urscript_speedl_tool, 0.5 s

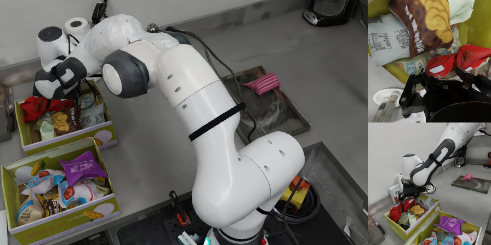R -457 968 937, -18 97 16, -98 -18 -1, 88. Camera 1103, -1 76 65, 100 1 0

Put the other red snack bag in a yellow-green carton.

speedl(in_tool([-0.007, -0.038, -0.086, 0.00, 0.00, 0.00]), a=5)
rq_move(0)
